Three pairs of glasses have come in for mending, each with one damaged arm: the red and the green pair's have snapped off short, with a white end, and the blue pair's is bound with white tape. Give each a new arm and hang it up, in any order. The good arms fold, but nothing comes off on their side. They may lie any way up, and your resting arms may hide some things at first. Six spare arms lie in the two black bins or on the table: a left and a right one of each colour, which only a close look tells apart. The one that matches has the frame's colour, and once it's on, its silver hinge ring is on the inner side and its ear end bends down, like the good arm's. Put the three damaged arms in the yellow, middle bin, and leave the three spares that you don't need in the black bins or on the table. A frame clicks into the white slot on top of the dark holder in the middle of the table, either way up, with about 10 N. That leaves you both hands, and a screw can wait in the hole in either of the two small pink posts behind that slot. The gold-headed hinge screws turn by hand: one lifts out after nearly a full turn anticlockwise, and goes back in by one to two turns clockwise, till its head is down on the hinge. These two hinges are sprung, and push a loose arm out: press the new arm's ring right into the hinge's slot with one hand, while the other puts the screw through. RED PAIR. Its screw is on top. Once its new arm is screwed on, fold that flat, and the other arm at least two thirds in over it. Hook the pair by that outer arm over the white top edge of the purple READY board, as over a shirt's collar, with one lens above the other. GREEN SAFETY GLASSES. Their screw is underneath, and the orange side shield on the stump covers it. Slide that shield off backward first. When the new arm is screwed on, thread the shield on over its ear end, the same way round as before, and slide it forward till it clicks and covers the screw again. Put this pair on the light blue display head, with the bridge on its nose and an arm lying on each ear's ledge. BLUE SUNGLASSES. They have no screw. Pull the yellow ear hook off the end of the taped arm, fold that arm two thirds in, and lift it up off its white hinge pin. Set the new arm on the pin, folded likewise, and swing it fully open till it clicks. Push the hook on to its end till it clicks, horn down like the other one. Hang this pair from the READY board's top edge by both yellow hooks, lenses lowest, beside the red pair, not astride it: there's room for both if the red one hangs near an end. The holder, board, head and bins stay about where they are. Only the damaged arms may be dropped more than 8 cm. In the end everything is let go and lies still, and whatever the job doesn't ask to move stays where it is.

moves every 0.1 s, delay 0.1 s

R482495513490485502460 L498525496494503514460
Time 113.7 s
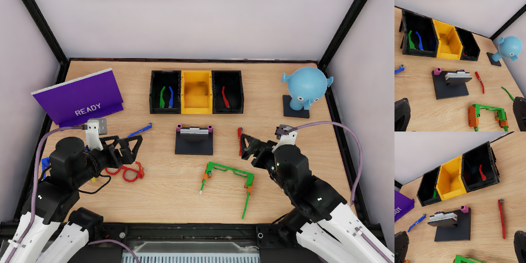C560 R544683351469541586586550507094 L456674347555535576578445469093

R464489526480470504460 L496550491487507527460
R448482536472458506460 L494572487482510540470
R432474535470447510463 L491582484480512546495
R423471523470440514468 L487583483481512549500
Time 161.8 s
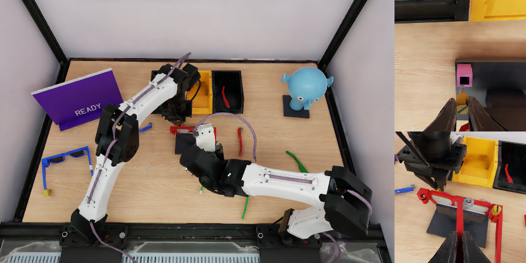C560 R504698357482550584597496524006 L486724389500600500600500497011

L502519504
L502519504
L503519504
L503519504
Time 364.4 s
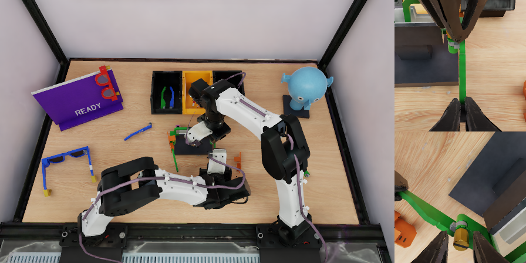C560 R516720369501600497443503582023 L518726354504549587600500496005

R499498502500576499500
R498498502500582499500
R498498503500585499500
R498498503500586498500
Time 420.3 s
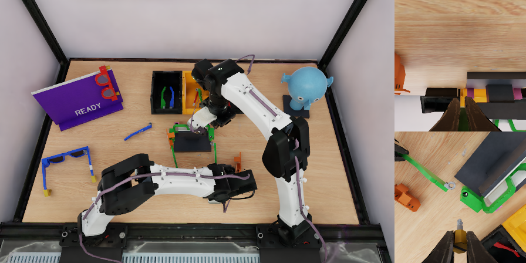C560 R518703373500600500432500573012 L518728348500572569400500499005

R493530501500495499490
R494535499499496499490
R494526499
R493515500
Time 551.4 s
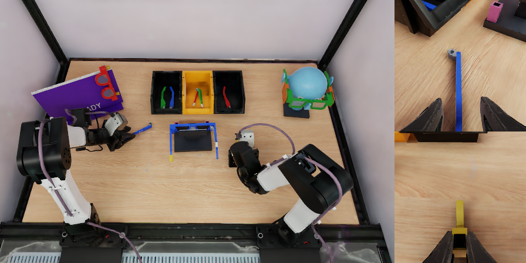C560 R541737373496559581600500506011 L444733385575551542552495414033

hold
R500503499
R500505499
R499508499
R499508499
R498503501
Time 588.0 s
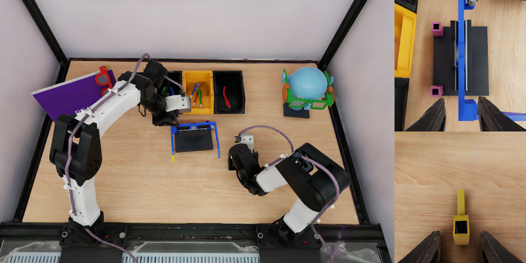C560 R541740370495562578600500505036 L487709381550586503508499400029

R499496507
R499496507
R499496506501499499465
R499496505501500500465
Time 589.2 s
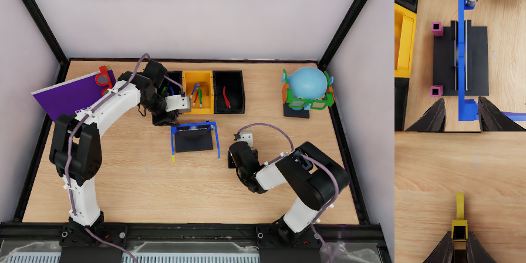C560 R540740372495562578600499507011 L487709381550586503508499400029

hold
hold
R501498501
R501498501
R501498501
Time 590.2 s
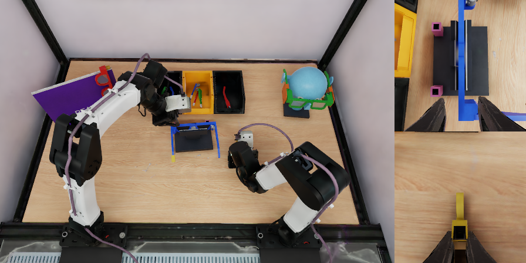C560 R541740372496562578600499506011 L487709381550586504508499400029

R501466490498498501491
R503465478494497500491
R509481457486496498491
R512497443479494497491
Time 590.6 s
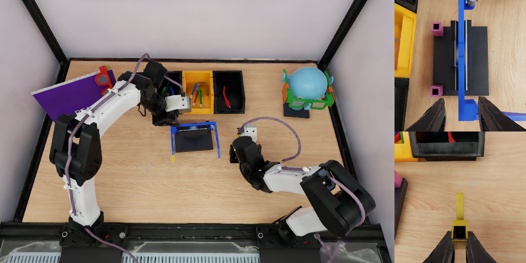C560 R541726372494558581600503505011 L487709381550586504508499400029

R507510430470492496491
R504515424464491495491
R495515424458492494491
R490514425454493493491
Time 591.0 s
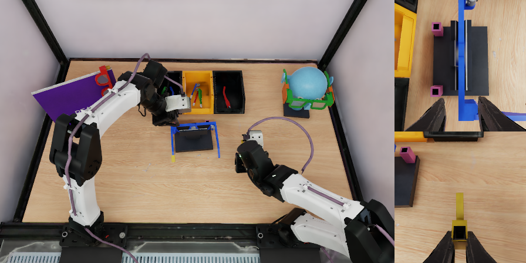C560 R541720357489571570599505511011 L487709381550586504508499400029

R486513432452496492491
R484511438451498491491
R485512452456500490491
R485510463462501491491
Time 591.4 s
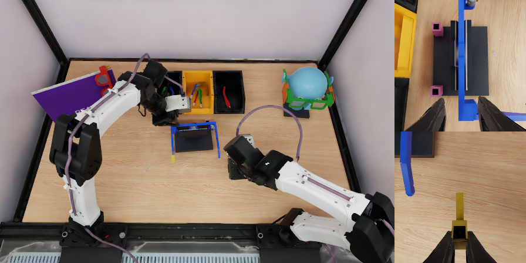C560 R534717343489591540599506514011 L487709381550586504508499400029

R487509473470501493491
R487505481476501495491
R486506487480501496491
R486506491481500495491
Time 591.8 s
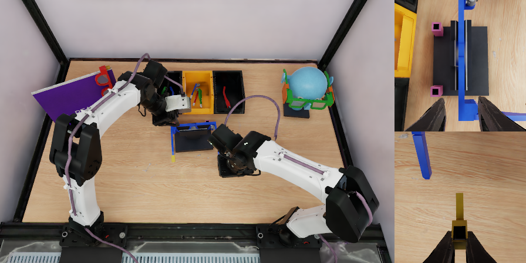C560 R528718340495598517599504511011 L487709381550586504508499400029

R485506494482500495491
R485505495482501495491
R491505492485501496491
R498506488488500497490
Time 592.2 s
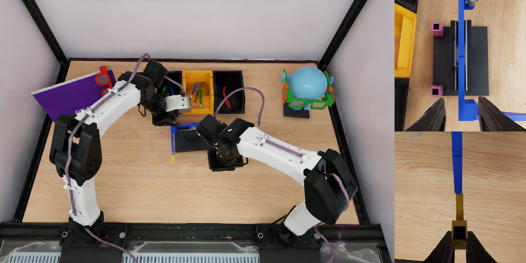C560 R521718343497600507599502510011 L487709381550586504508499400029

R505506485490500497490
R506506486491500498490
R505506487492500498490
R504506488493500498490
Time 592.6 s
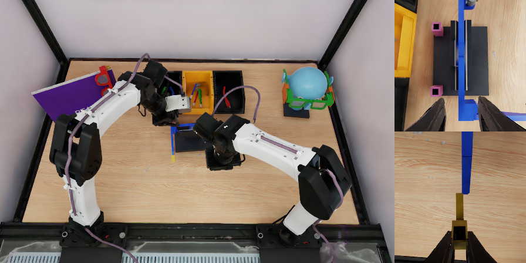C560 R521718342498600503600502510011 L487709381550586504508499400029

R504506490494500498490
R503505493495500498491
R502505495497500498491
R502503498
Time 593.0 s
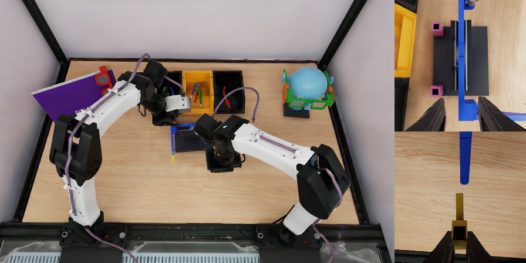C560 R521718340499600498600501510011 L487709381550586504508499400029

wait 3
R501502503 L504505501501500500500
R502503505500501500490 L508510502
R502505509 L510514503
R501508512 L511518503501499501500
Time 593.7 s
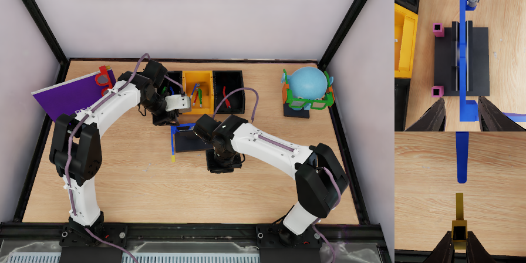C560 R522719340500600497600501509011 L487708382551586504509500400029

R499509514 L511522501
R496509515 L509527500
R494507517503498502490 L507530499
R493506519503498503490 L506532499498499502500
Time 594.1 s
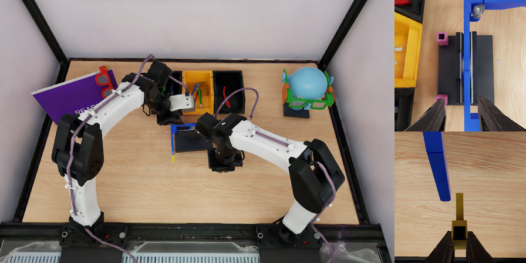C560 R524722341502600494600498507011 L491709383552585507509503400029

R492503517504498503490 L504528498498499502500
R492500515504498503490 L502524498498500502500
R491497512504498504490 L501520498498500502500
R492496511504498504490 L500519497498500502500
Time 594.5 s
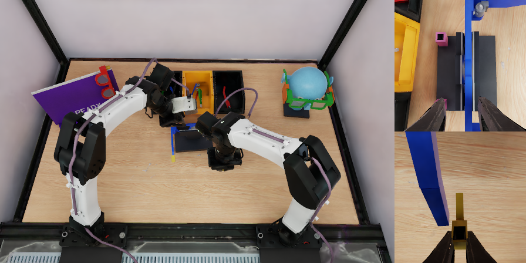C560 R524724343502600494600498507011 L492712383552585507509503400029

R492496510504498503490 L500518496497500503500
R493496510504498503490 L499518496497500503500
R494496509503499503490 L499517496497500503476
R496498506503499502490 L499512496498500502476
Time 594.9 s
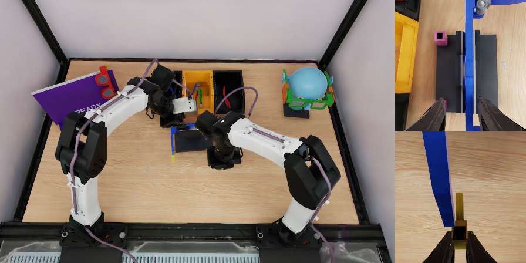C560 R522724345500600496600500508011 L492716383550586506509501400021

R498499503 L499505498499500501485
L499501502
L499501502
L499501502
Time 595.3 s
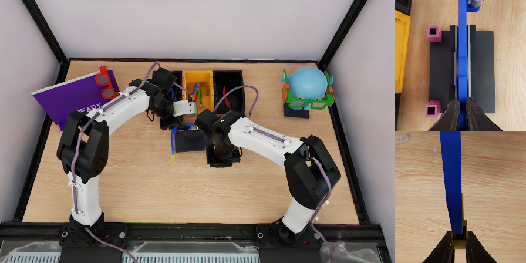C560 R522723346499600497600501508011 L492716382550586504508500400007

L499501502
hold
L497505499500499502500
L495509497498499503500
L493514495497499504500
L491518493496499506500
L489522491494498507500
L486526489493498508500
L485529487492498510500
L483531486491498510500
L482534485490498511500
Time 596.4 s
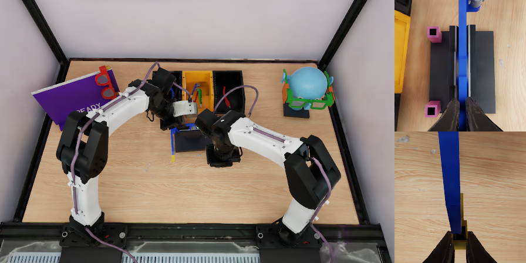C560 R522723346500600498600501508011 L492716382550586505508501400007

L481536484490498512500
L479538483489498513500
L478541482488498514500
L478541481488498514500
L478541481488498514500
L478541481488498514500
L478541481488498514500
L478541481488498514500
L478541481488498514500
L478541481488498514500
L478541481488498514500
L478541481488498514500
R500499501499499500490 L478541481488498514500
R500497502 L478541481488498514500
R499497502 L478541481488498514500
R498497502 L478541481488498514500
R498496504 L478541481488498514500
R498496506 L478541481488498514500
R498495508 L478541481488498514500
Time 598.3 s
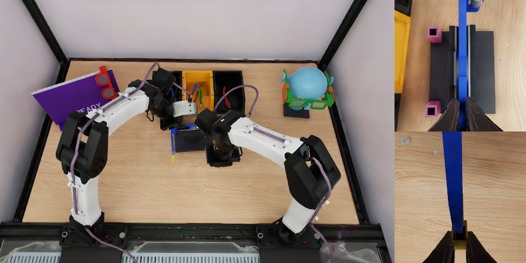C560 R521723347499600498600501508011 L492717382551586505508501400007

R499496509 L478541481488498514500
R500498509 L478541481488498514500
R501501509497498498491 L478541481488498514500
R501503506497498498491 L478541481488498514500
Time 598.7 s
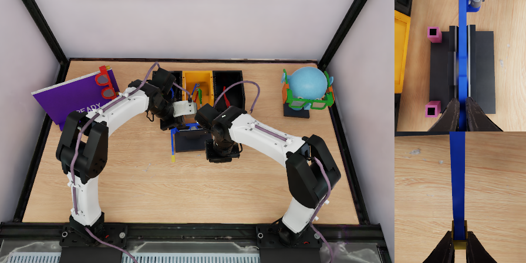C560 R521721350498600500600502508011 L492717382551586505508501400007

R501503503497498498491 L478541481488498514500
R500503501498498498490 L478541481488498514500
R500503501 L478541481488498514500
R500503501 L478541481488498514500
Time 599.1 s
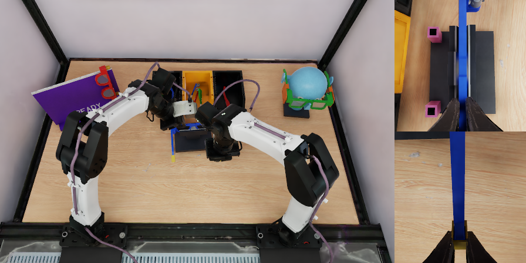C560 R521721350498600499600502509011 L492717382551586505508501400007

R500503501 L478541481488498514500
R500503501 L478541481488498514500
R500502501 L478541481488498514500
L478541481488498514500
L478541481488498514500
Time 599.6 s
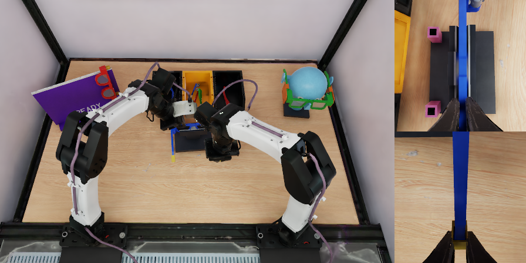C560 R521721350500600497599501510011 L492717382551586505508501400007

L478541481487498514500
R497496512504503503490 L477541481487498514500
R493493522509504505490 L477542481487497514500
R490488533513505506490 L478542476485498515500
R486484542517505508490 L478543472484499515500
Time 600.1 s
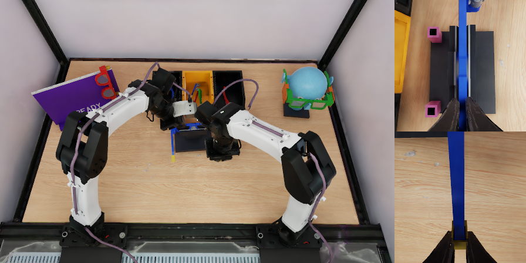C560 R521721351500600497600500510011 L492717382551586505509501400007

R484482545519504508490 L478543469483499515500
R484483547520504508490 L479543467482500514500
R483483547520504508491 L479543467482500514500
R483484546521504509491 L479543467482500514500
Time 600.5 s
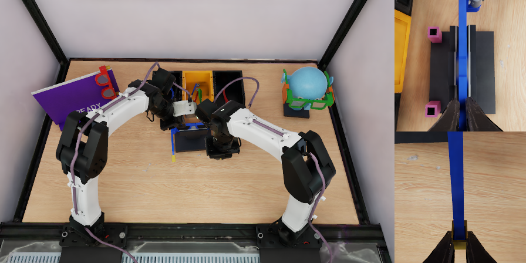C560 R521720352500600497600500509011 L492717382551586505509500400007

R483484546521504509491 L479543467482501515500
R483484546521504509490 L478543467482501515500
R486489536517503507491 L478542472484500514500
R489492529513503506491 L478542476486500514500
R491495523510503505490 L478541479487499514500
R492497519508502504491 L478541482488499514500
R492497518508502504491 L478541482489499514500
R494498514507502504490 L478541482489499514500
R494499512505502503490 L478541481488499514500
R495500509504502503490 L477541481488499515500
R496501506503502502491 L477541481488499515500
R497502503502502502491 L477541481488499515500
R498503501500502501491 L477541481488499514500
R499503500 L477541481488499514500
R498503500 L477541481488499514500
R498503500 L477541481488499515500
R498503500 L477541481488499515500
R498503500 L477541481488499515500
R498503500 L477541481488499514500
R498503500 L477541481488499514500
R498503500 L477541481488499514500
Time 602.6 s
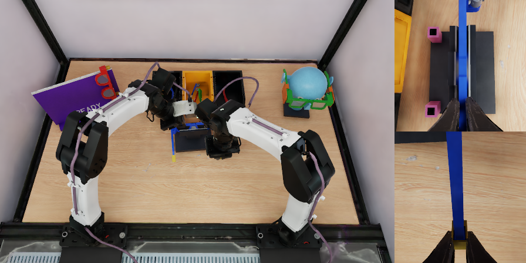C560 R521720352500600497600500508011 L492717382551586505510500400007

R498502500 L477541481488499515500
R499502500 L477541481488499515500
R499502500 L477541481488499515500
L477541481488499514500
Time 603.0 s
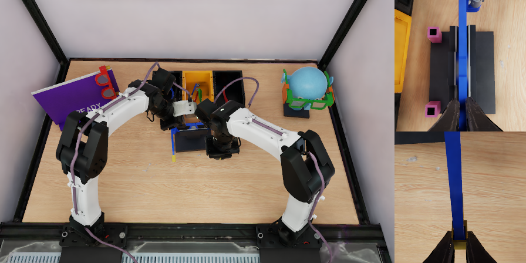C560 R521721352500600497600501507011 L492717382551586505510500400007

L477541481488499514500
L477541481488499514500
L477541481488499515500
R501500497499499500491 L477541481488499515500
R502501495497499499491 L477542480488499515500
R503501493497499499491 L477541481488499515500
R504501491496499499490 L477541481488499515500
R505502488494499498490 L477542481488499515500
R505502488494499498491 L477541481488499515500
R505502488494499498490 L477541481488499515500
R505502489495499498490 L477541481488499515500
R505502489495499498491 L477541481488499514500
R505502489495499498491 L477541481488499514500
R505502489495499498491 L477541481488499514500
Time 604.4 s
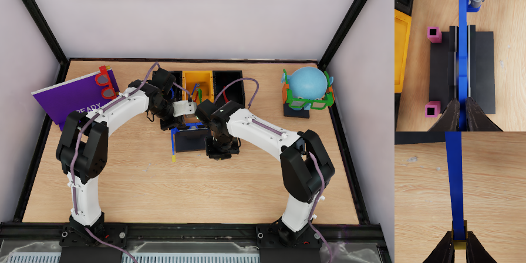C560 R521721352499600497600501507011 L492717382551586505510500400007

R505502489495499498491 L477542481488499515500
R505501490495499498490 L477542481488499515500
R505501491496499498491 L477541481488499515500
R505500493497500498491 L477542481488499515500
R503500497 L477542481488499515500
